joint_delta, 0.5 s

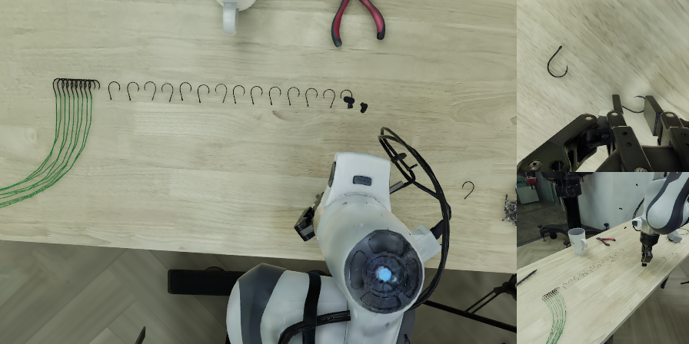R joints -16 38 2 -130 -6 167 -46, 497 -111 13, -1 0 -100, -61 79 1, 28. Camera 645 -10 751, -15 2 -99, 1 -100 -2

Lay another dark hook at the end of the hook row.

R548487462547584444690472
